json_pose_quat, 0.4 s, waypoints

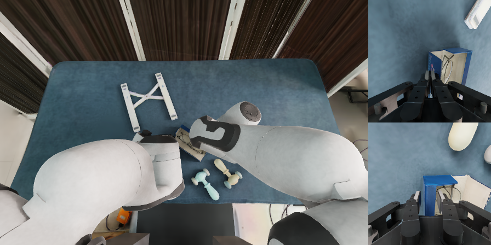R 477 -115 44, 3 27 -96, -84 53 12, 27. L 445 32 51, 37 -36 -86, 75 -44 50, 1. Camera 208 -24 870, 39 1 -92, 2 -100 0
{"right": {"position": [0.477, -0.115, 0.044], "rotation": [0.078, -0.471, 0.872, 0.113], "gripper": 0.027}, "left": {"position": [0.445, 0.032, 0.051], "rotation": [0.256, 0.844, 0.465, 0.075], "gripper": 0.001}}

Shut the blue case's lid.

{"right": {"position": [0.475, -0.116, 0.060], "rotation": [0.062, -0.474, 0.867, 0.141]}, "left": {"position": [0.446, 0.032, 0.049], "rotation": [0.255, 0.844, 0.465, 0.075], "gripper": 0.000}}
